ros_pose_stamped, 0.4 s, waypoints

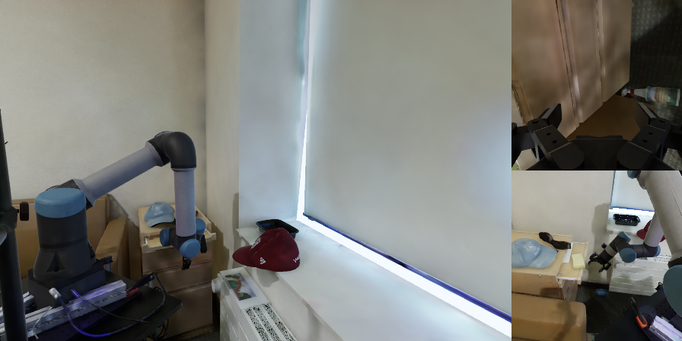R 551 62 -106, 22 54 -81, -54 -62 -56, 85. Camera -388 -829 530, 88 45 -13, 45 -89 2
pose: {position: {x: 0.5511, y: 0.0622, z: -0.1061}, orientation: {x: -0.901, y: 0.306, z: -0.017, w: 0.308}}
gripper: {position: 0.0848}

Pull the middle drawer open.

pose: {position: {x: 0.5219, y: 0.1339, z: -0.1774}, orientation: {x: -0.792, y: 0.298, z: 0.025, w: 0.533}}
gripper: {position: 0.0850}
